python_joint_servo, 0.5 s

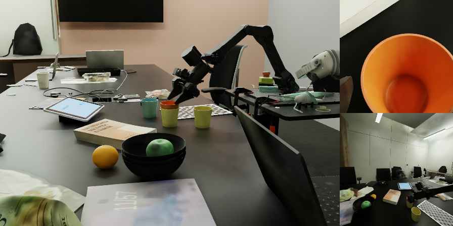R joints 8 123 86 -6 0 0, 564 79 113, 72 9 -69, 13 -99 0, 85. Camera 839 1375 400, -19 -95 -25, -98 20 0
arm.servo_j([0.142, 2.146, 1.494, -0.105, 0.008, 0.008])
arm.gripper.move(0.085)

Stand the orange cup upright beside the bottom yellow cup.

arm.servo_j([0.139, 2.188, 1.533, -0.103, 0.000, 0.001])
arm.gripper.move(0.086)
